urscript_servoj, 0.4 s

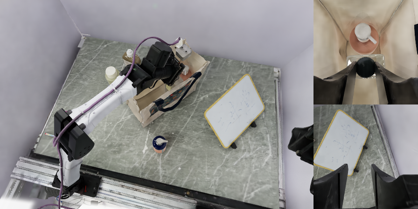R joints -13 66 93 -56 1 0, 290 -374 384, 85 -21 -48, -24 -97 0, 43. L joints -30 127 118 -28 8 7, 512 -16 189, 62 -52 -59, -65 -76 -1, 33. Camera 127 -34 811, 35 10 -93, 22 -98 -2
servoj([-0.2226, 1.1506, 1.6245, -0.9810, 0.0172, 0.0035]) # right
rq_move(134) # right
servoj([-0.5272, 2.2129, 2.0561, -0.4810, 0.1344, 0.1145]) # left
rq_move(163) # left

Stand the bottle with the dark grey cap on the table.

rq_move(133) # right
servoj([-0.4920, 2.0227, 2.2377, -0.6143, 0.2553, 0.1787]) # left
rq_move(255) # left
